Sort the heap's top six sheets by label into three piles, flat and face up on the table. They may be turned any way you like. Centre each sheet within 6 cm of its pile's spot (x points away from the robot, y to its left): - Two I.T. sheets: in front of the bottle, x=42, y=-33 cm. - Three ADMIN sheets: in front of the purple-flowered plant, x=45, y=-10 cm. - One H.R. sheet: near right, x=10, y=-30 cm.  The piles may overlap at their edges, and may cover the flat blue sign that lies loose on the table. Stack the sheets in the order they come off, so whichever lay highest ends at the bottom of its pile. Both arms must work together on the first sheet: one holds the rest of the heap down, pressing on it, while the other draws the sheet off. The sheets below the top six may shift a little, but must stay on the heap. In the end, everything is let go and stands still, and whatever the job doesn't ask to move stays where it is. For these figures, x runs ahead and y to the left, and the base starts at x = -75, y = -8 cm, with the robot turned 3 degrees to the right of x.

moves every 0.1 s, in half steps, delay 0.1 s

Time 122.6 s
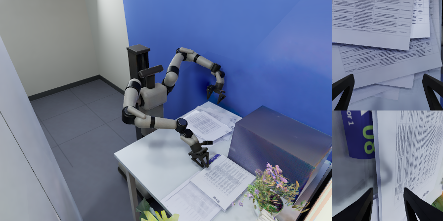C534 R551724445543576452551435443038e448665486 L582704578469590471434501575087e527639647

R482460519
R479430522
R476416514
R483442504
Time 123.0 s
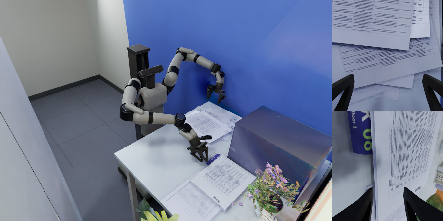C534 R548714449543576452552436444038e445661488 L582704578469590471434501575087e527639647

R493474499
R494500501
R494506501
R494506501
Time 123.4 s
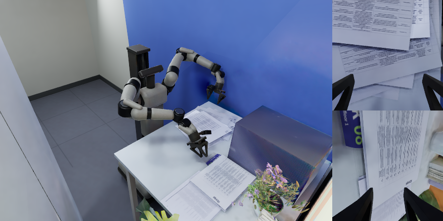C534 R548709449544575451551434445038e444658489 L582704578469590471434501575087e527639647

R494504501
R496504499
hold
hold
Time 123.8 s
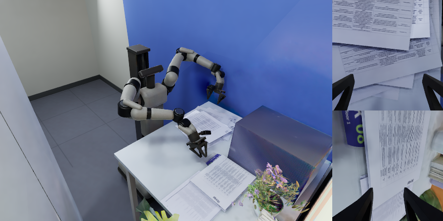C534 R547710449543576451551435444038e443658489 L582704578469590471434501575087e527639647

hold
hold
R501498521502488507500
R500496544503474515500
R503490557500464518500
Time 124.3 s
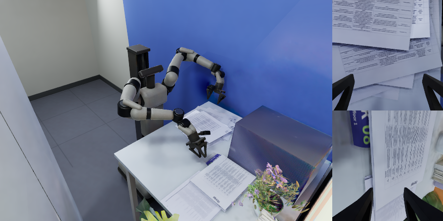C534 R547712455542581459562441448038e442656490 L582704578469590471434501575087e527639647

R505480553497464516500
R504486552497466516500
R501492555499466517500
R503492557500464518500
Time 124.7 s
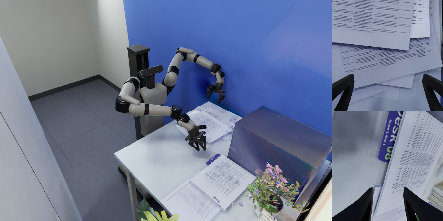C534 R547710466541586470579450464038e440651492 L582704578469590471434501575087e527639647

R502490554500464518500
R501492552499464517500
R501492552499466517500
R501494555499466517500
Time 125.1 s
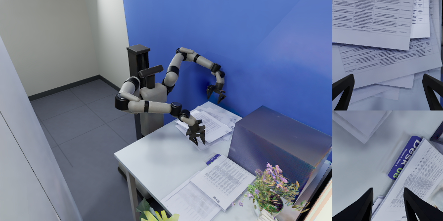C534 R547710477535592481591462484038e441649493 L582704578469590471434501575087e527639647

R506492556499464517500
R506492559499464517500
R508488556499464514500
R508490556500466516500
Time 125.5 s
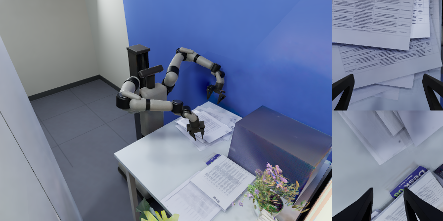C534 R546711489526596490596475507038e443648494 L582704578469590471434501575087e527639647

R506492556500466516500
R507492560500464516500
R507494560500464516500
R507498560502466517500
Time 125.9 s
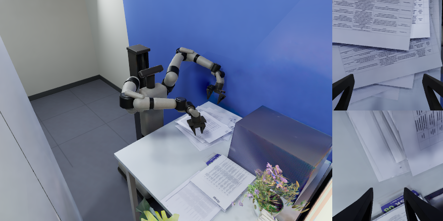C534 R547710499517598494595485527038e448649494 L582704578469590471434501575087e527639647

R505504563502466517500
R505510566502464517500
R505516566502464517500
R505510541502478510500
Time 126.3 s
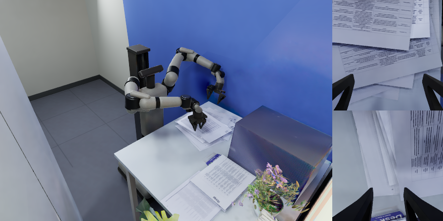C534 R547713513504600498587497550038e456650494 L582704578469590471434501575087e527639647

R506516528502486507500
R503524518502490504500e521498509
R503528521501488506500e522496511
R502522517500490503500
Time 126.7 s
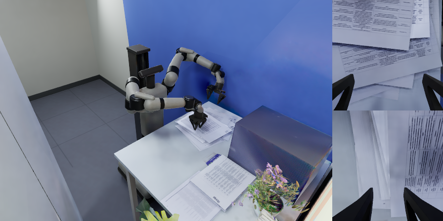C534 R546717516499600499583501555038e460651495 L582704578469590471434501575087e527639647

R507512511
R506514502
R504516501
R502516501e508492509
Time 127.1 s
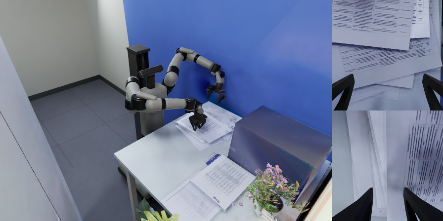C534 R547719517500600500582500557038e461651495 L582704578469590471434501575087e527639647

R502514501e507488511
R503510500
R506504502
R504508501
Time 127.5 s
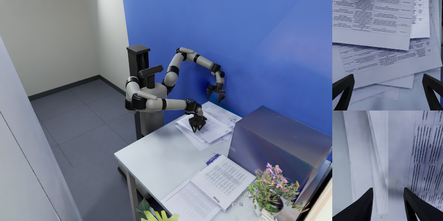C534 R547722517500600500582500557038e462651496 L582704578469590471434501575087e527639647

R503508500
R503504500
R506502499
R504502498
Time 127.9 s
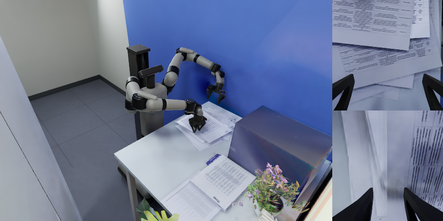C534 R547722517500600500582500557038e462651496 L582704578469590471434501575087e527639647

hold
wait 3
R500502500
R500506500
R500504500
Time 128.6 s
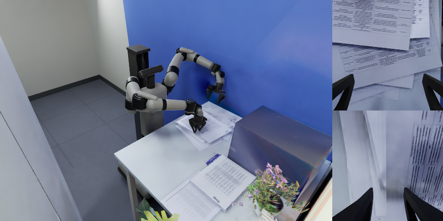C534 R547723517500600500582500557038e462651496 L582704578469590471434501575087e527639647

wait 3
R502502501
hold
R500502500500500500485
R500502500500502500485
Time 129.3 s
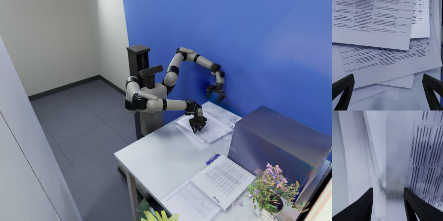C534 R547723517500600500582500557027e462651496 L582704578469590471434501575087e527639647

R500502500500500500492
hold
hold
hold
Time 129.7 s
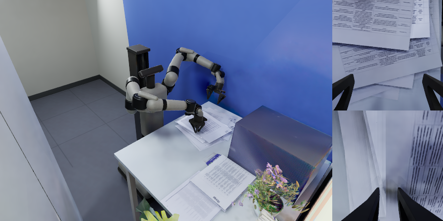C534 R547723517500600500582500557022e462651496 L582704578469590471434501575087e527639647

R500500500500500500478
R500500500500500500478
R500500500500500500490
R500500500500500500493
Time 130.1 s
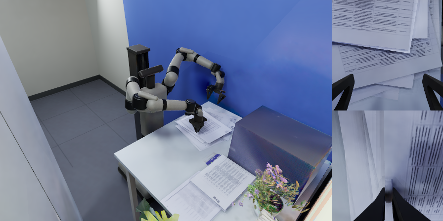C534 R547723517500600500582500557008e462651496 L582704578469590471434501575087e527639647

R500500500500500500493
R500500500500500500493
R500478500
R500456500
R500430500501502498493
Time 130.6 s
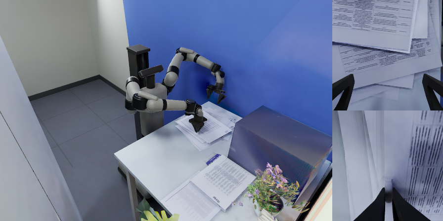C534 R547720518500600501582500557008e461649497 L582704578469590471434501575087e527639647

R504408495502502494493
R503404490506506487493
R502408488509510479493e454464509
R502416488513512475493e447470505
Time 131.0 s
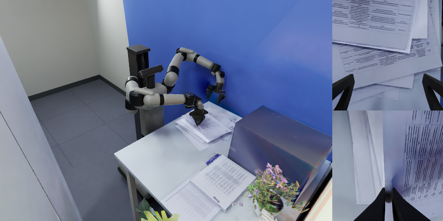C534 R548704516510599506585489552008e455645497 L582704578469590471434501575087e527639647

R504420495516508471493
R505430494516510471493
R502438491516510471493
R500460497510506482493
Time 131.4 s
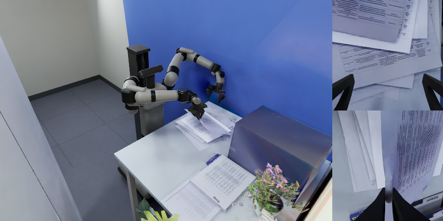C534 R549693515527595514584470546008e448643498 L582704578469590471434501575087e527639647

R500480500504502493493
R501492506
R501492508
R499492507
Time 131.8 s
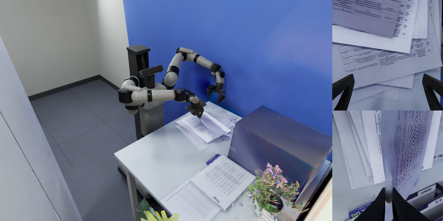C534 R549691514530594515583467544008e445642497 L582704578469590471434501575087e527639647

R499492507
R502494504
R502494501
hold
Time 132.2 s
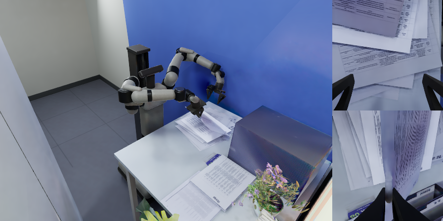C534 R549691514530594515583466544008e445642498 L582704578469590471434501575087e527639647

hold
hold
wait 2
R477498481500496500493
R455496460500494500493
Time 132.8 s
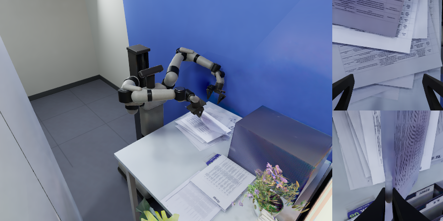C534 R548690514530594516582466545008e443642497 L582704578469590471434501575087e527639647

R453494453500494500493
R451502452500494503493
R446504453502492501493
R440502443502494501493
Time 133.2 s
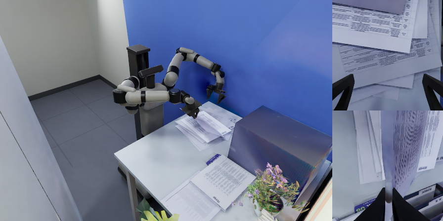C534 R537689505529594518579466552008e436643497 L582704578469590471434501575087e527639647

R458502453
R460504457502498501493
R450504457500494500493
R440504440499496502493
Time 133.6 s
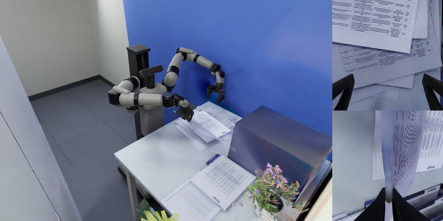C534 R528688497529594519576466555008e430644497 L582704578469590471434501575087e527639647

R456504453
R459508459502498501493
R450510457
R440514440500498503493
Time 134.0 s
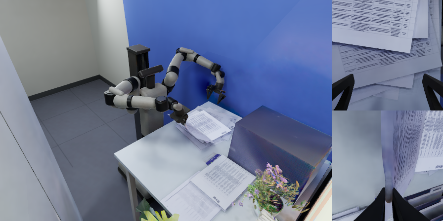C534 R520689491528594520575466557008e425646497 L582704578469590471434501575087e527639647

R456510456
R461514463500498503493
R452518458
R439524445500498503493
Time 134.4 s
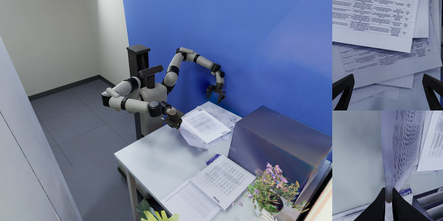C534 R510691481526594520574467559008e421648497 L582704578469590471434501575087e527639647

R455518458
R459520461499498502493
R453524459
R442532447499498504493
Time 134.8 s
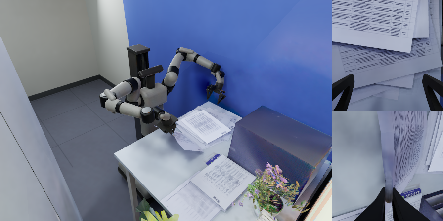C534 R503693475526594521572467561008e419649496 L582704578469590471434501575087e527639647

R456528459
R460528464
R453530459499496502493
R442540447
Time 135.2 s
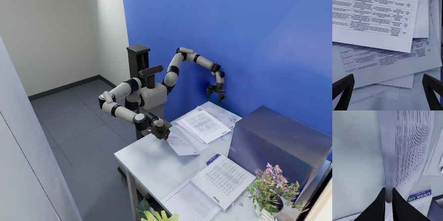C534 R493698466525595520571468563008e418652495 L582704578469590471434501575087e527639647

R458534463
R460534467499500504493
R454536462
R444544451499498504493
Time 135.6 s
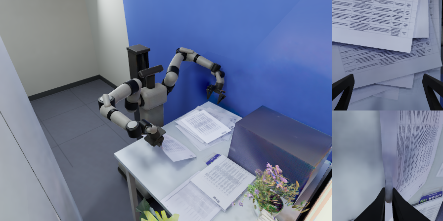C534 R487702460524595520571469564008e416656493 L582704578469590471434501575087e528638647

R455540466
R455546476506498505493
R452554476503504505493e467548483 L497492497e510462498
R457544483501506508493 L497496497e511462496
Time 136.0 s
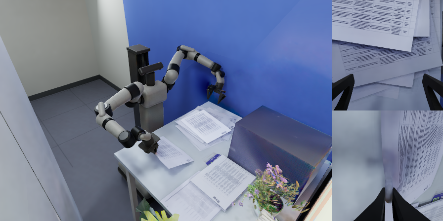C534 R480708452526595517571469563008e412664489 L582703578469590471433501574087e529634646

R473530496502502510493 L498506499
R495506503 L500510503e514470499
R499504502 L500506503e513474503
R497504503 Le512478502
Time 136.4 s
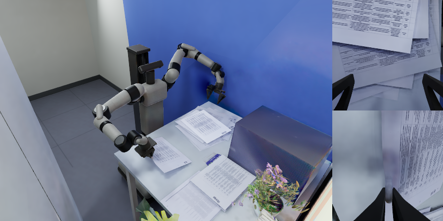C534 R477711451523596517574472562008e410666488 L582704579468590471433500574087e529631645

R497504503 L503498497e510486503
R499504502 L502504501e509490505
R499506502 Le509492505
Le508492506
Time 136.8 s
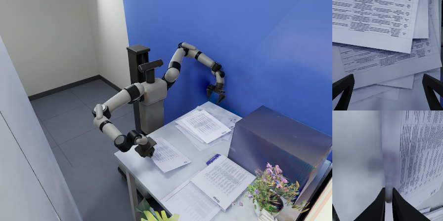C534 R477711451522596517573472562008e410665488 L582703578468590471434501575087e530629645

Le508492506
Le506492505
Le506492505
Le506492508
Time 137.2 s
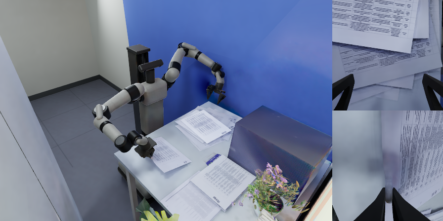C534 R477712452522596517573472562008e410666488 L582704578468590471433501575087e530629645

Le506492508
Le508492506
R488516493500506500521
R476532485500510500521
R464546484504514501508
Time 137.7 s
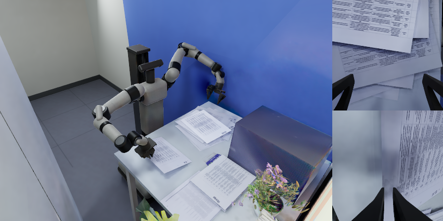C534 R474715450523596515575472561025e408669488 L582704578468590471433501575087e530629645

R466548485506514502493
R479528491504510501494e491500505
R484522492502510501491e491494505
R483514486500510500491
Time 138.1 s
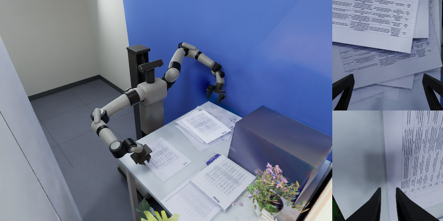C534 R470723449523596517578472556014e406673489 L582704578468590471434501575087e530629645

R483512486500510500500
R487516494502506501500
R489512491500506500493
R494506492501506498493
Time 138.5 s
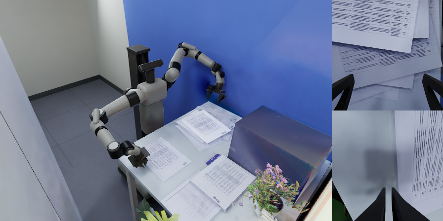C534 R468725447524596515580471553000e404674490 L582704578468590471434501575087e530629645

R491508492501506498500
R492506494
R491504492500506500500e496492502
R492504494e496490502
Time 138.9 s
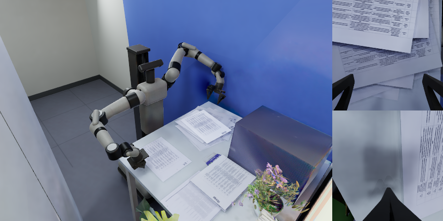C534 R466727446525596515581471551000e404675490 L582704578468590471434501575087e530629645

R494502492
R497504495500504500500
R497502495500504500538
R498498496500504500538
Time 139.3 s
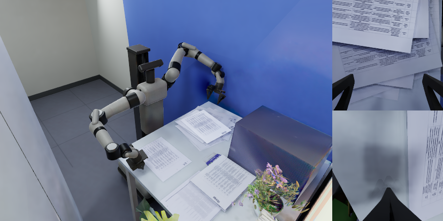C534 R465729446524596515582471550018e403675490 L582704578468590471434501575087e530629645

R500494497500504500530
R501494496500502500510
R501494496
R501494496
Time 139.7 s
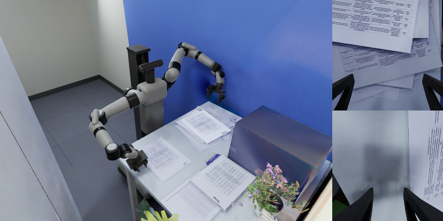C534 R466729446524596515582471550038e403675490 L582704578468590471434501575087e530629645

R500494497
R500496497
hold
hold
hold
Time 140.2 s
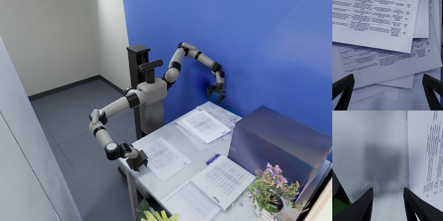C534 R466728445525596515582471550038e403675490 L582704578468590471434501575087e530629645

hold
hold
R494470498
R488440493
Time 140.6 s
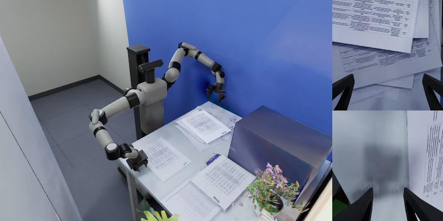C534 R465727446525595517582470549038e404671490 L582704578468590471434501575087e530629645

R486410486497500500524
R488394483494500498524
R493384486494500498540
R492378494494504501530 L497496500
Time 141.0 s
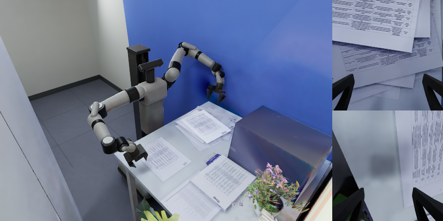C534 R463710444525596515583471547080e405658491 L583704578469591471433502575087e531626644

R495414496497500500518 L496494499
R499450492500494497500 L498496499
R496490499504494501500e507454498
R496502507506496502500e510466500 L499504502
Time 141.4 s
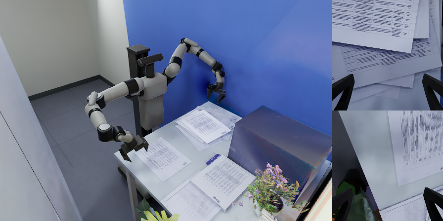C534 R462703443525596513583472548089e405648492 L582703578469590471434501575087e534620644

R505486504 L500504503e503500500
R505478497 L502510501e499512502
R500492500 L503510497
L503506497e498506493
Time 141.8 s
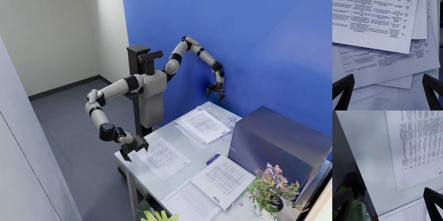C534 R463701443525596515583471548089e405645491 L582702578468590471434501575087e535618644

L499508502e497506495
L499506502e494506495
Le494504495
Le494504495
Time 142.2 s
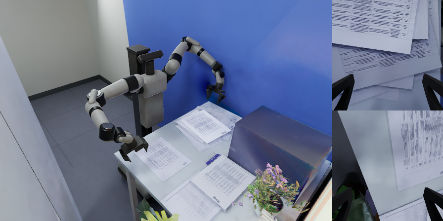C534 R462701443525596514583471548089e405645492 L582704578468590471434501575087e535618644

L503496500e492502494
Le492502494
Le492502494
Le492502494
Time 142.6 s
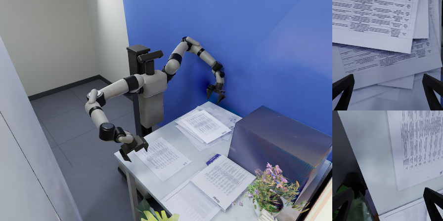C534 R462701443525596514583471548089e405645492 L582704578468590471434501575087e535618644

Le492502494
Le492502494
Le492502494
Le492502494
